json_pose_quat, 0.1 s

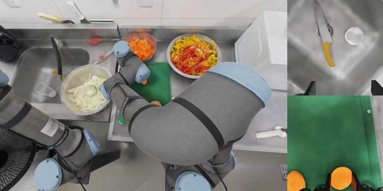R 522 28 232, 0 0 -100, 13 99 0, 35. L 573 712 408, 0 0 -100, -67 74 0, 88. Camera 152 -118 1020, 32 7 -94, 8 -100 -5
{"right": {"position": [0.522, 0.028, 0.232], "rotation": [0.001, -0.064, -0.998, 0.001], "gripper": 0.035}, "left": {"position": [0.573, 0.712, 0.408], "rotation": [0.001, 0.358, -0.934, 0.002], "gripper": 0.088}}

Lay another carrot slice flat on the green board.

{"right": {"position": [0.520, 0.028, 0.232], "gripper": 0.000}, "left": {"position": [0.573, 0.711, 0.408], "rotation": [0.000, 0.358, -0.934, 0.001]}}
